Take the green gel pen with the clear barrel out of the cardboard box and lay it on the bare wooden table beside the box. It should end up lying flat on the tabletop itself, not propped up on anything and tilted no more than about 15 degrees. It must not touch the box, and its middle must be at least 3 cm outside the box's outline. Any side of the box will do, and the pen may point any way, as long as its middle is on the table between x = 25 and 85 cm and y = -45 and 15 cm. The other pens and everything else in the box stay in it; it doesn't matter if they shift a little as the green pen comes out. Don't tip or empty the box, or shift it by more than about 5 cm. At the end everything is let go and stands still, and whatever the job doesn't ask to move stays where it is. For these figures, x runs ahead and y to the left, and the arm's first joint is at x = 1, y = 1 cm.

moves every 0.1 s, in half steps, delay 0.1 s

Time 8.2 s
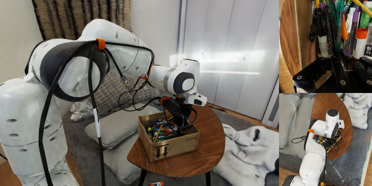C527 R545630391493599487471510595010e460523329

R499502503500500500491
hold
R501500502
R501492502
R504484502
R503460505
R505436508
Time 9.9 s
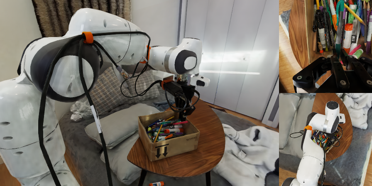C527 R547610394494599489471509595010e458522327

R501494497
R503496498
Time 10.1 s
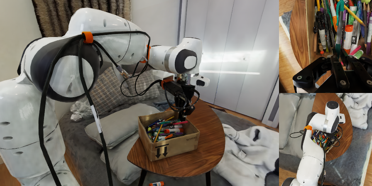C527 R546609394493599488471510595010e458522327

R504500499
R504502499
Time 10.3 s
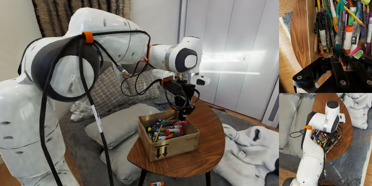C527 R546609394493599487471510595010e458522327

R504502499
hold
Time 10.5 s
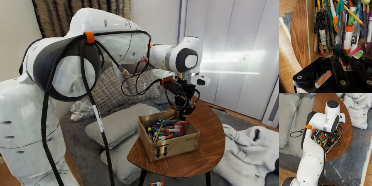C527 R546609394493599487471510595010e459522327

hold
hold
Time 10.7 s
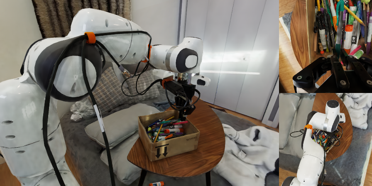C527 R547610394493599487471510595010e459523328

hold
hold
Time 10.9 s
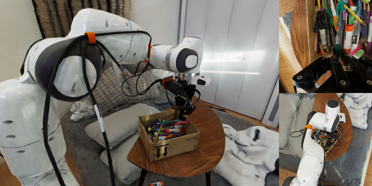C527 R547609394493599487471510595010e459523328

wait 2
R514500474506502501491
R529500450512502504491
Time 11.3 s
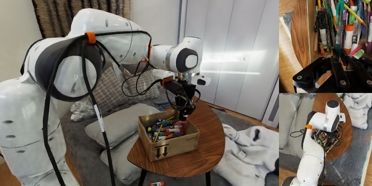C527 R547609393493599487471511595010e459523327

R544500428518502505491
R535500436519502504491
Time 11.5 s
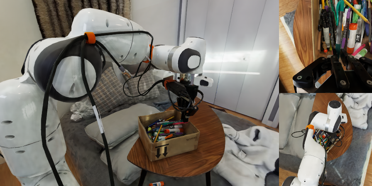C527 R550609390492599487471510595010e459523327

R533502438523502502491
R531506439524502501491
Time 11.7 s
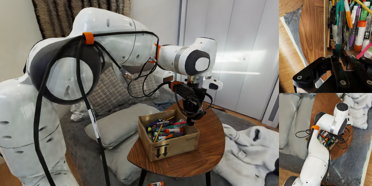C527 R554609384490599490471507596010e460522326

R534508435527502501491
R527508446524504501491
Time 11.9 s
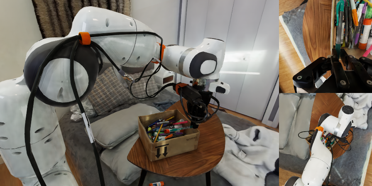C527 R557609379490599494471502596010e460522324

R526526449524504501491
R527542454526504500491
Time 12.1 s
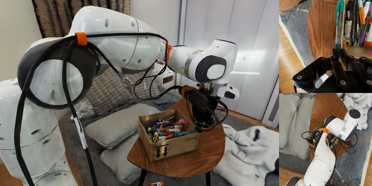C527 R560609373488599499472498596010e460522322

R529558452527504501491
R522550461523504499491
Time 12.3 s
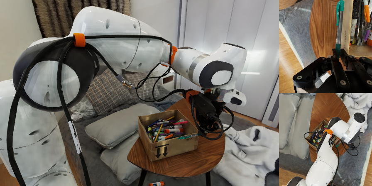C527 R562612370488599504472493596010e461522321

R517566475522504500491
R513580491523504499491
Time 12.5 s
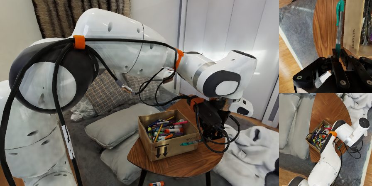C527 R564616365487599509473487595010e462522321

R509592499523504499491
R509584499521504498491
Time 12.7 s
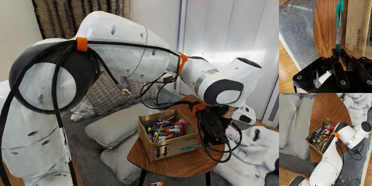C527 R564620365486598513473483595010e462522321

R508576497516504499491
R507564500512504497491
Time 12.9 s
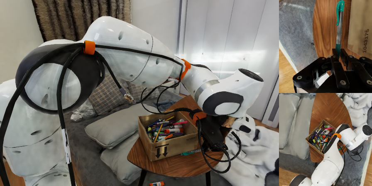C527 R564627364485597517473480594010e464523321

R507556503509504496491
R505548504508504497491
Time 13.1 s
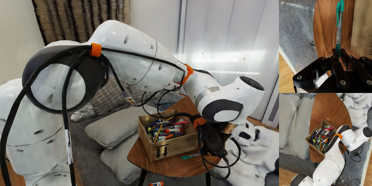C527 R565631364485597519473478594010e466523322

R504542502508506497491
R505536504507506496491
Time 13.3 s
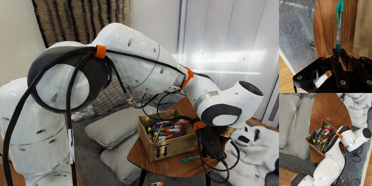C527 R564634364484597519473477593010e467524323

R506532501507506496491
R506528501507504496491
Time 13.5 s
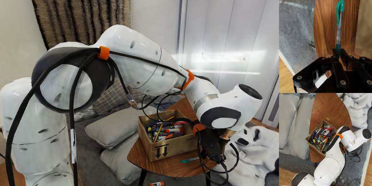C527 R565636364484597520473477593010e467524324

R504528502507504496491
R506528501507506496491
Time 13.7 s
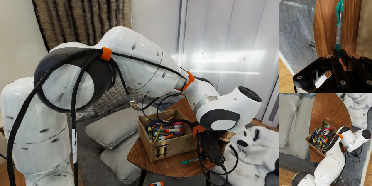C527 R565638364484597520473476593010e468525324

R506524501505506497491
R504518499505506497491
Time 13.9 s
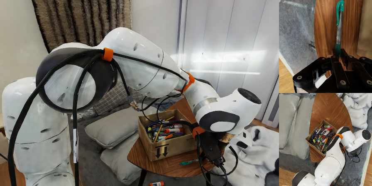C527 R565640364484597520473476593010e469525324

R506512501505506497491
R506508501505504497491
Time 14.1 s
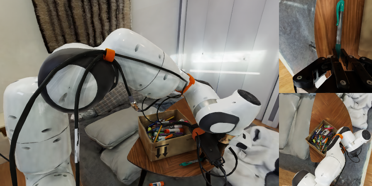C527 R565640364484597520473476593010e469525324

R506508501507504496491
R506508501505504497491
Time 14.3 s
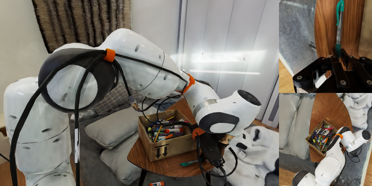C527 R565640365484597520473476593010e469525324

R503508501505504497491
R500506500
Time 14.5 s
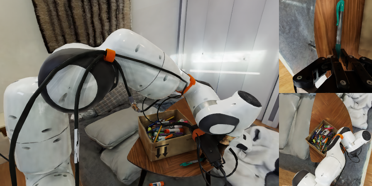C527 R565641364485596522474475593010e469525324

hold
hold
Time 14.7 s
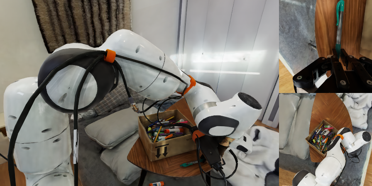C527 R565641364486596523474474593010e469525324

R497496502
R498496501
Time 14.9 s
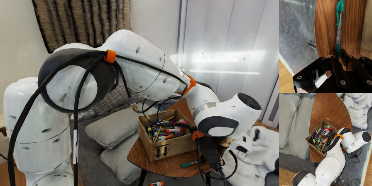C527 R565642365486596523474474593010e469525324

R497496499
hold
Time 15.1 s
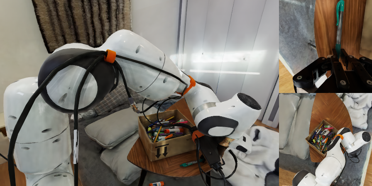C527 R565641365486596523474474593010e469525324

hold
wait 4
R498498501500500500514
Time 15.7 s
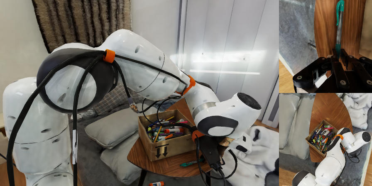C527 R565641365486596523474474593010e469525324

R500496500498500501513
R500492500498500501523
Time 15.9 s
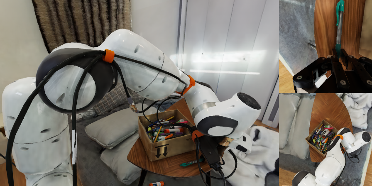C527 R565641365487596523474474593014e468525324

R500490500498500501514
R501472494498500501508
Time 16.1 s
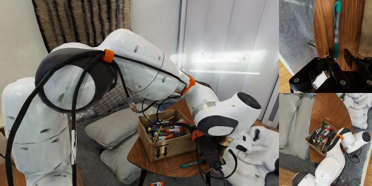C527 R565641365487596523474474593029e468525324

R505456489
R509416477498500501509
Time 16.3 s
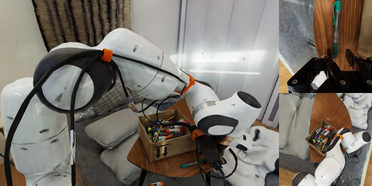C527 R565639365487596524474474593033e468524323

R514384467497500502509
R519360459495502503515
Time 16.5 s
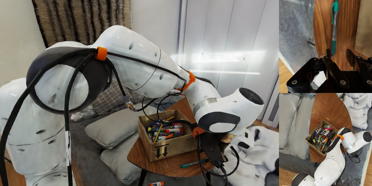C527 R566632364488596525473473592042e465523321

R521348455495502503508
R516392466493504504506
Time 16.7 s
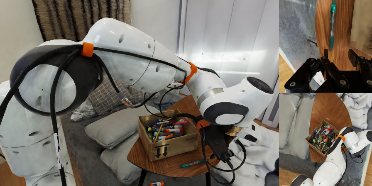C527 R567624362488596525473472592047e463522319

R511440476493504504500
R506482487492504505500
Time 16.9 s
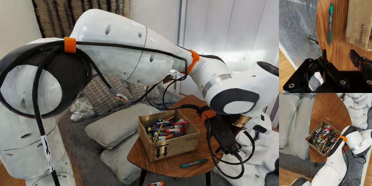C527 R568614359489596526473472592050e461522318

R504506492491502508500
R504510492491502508500
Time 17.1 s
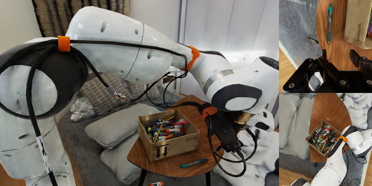C527 R568612359489596526473472592050e460521317

R507508493492502505500
R511506495493502504500
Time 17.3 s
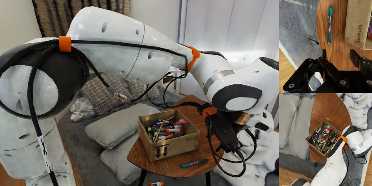C527 R568613359488596525473472592050e461521317

R511502498
R507500500
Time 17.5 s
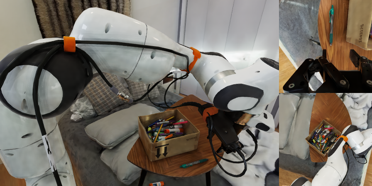C527 R569614358487596523474474593050e462522318

hold
hold
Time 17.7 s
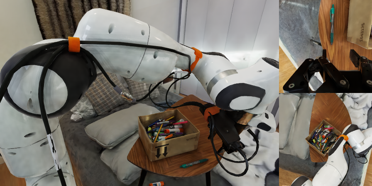C527 R569614358486596523475474593050e463522319

R497498499
R496498501
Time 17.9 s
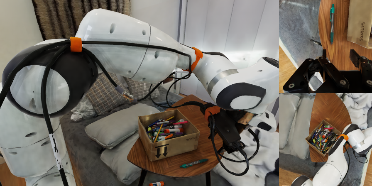C527 R570614358486596523475474593050e463522319

R496498501
R496498501
R496498501
R494498499
R496498498
R496498498
R496498498
R496498501
R496500501
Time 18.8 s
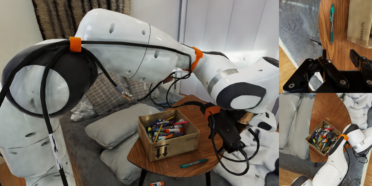C527 R570613358486596523474474593050e463522319

R496502501
R497502499
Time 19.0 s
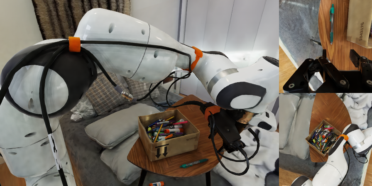C527 R569613358486596523474474593050e463522319

hold
hold
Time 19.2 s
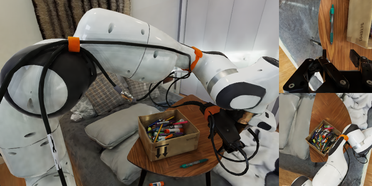C527 R569613358486596523475474593050e463522318

hold
hold
